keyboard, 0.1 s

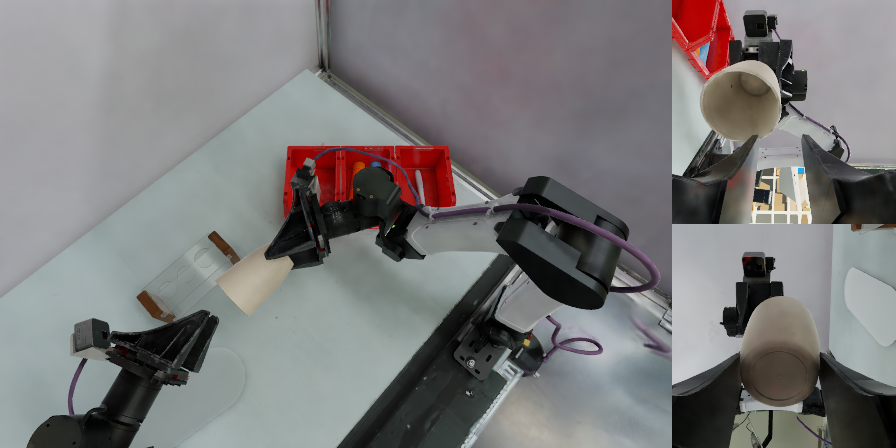R -104 563 190, -96 3 -27, 3 100 -1, 60. L -198 525 83, 37 3 93, -2 -100 4, 35. Camera 764, -1 91 40, 100 1 0

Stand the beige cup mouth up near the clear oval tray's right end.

R> s1 x40 L> x1
